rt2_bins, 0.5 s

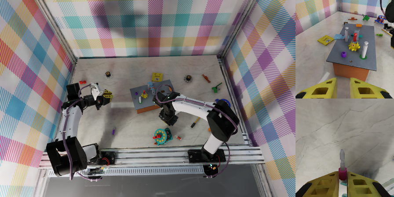R 185 -96 57, -6 1 -100, -70 -71 4, 8. L 288 216 213, 45 -84 -31, -88 -47 0, 14. Camera -162 21 959, 49 -1 -87, -2 -100 -1

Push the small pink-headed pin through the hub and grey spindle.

0 142 153 116 128 125 98 255 128 128 128 128 128 128 222
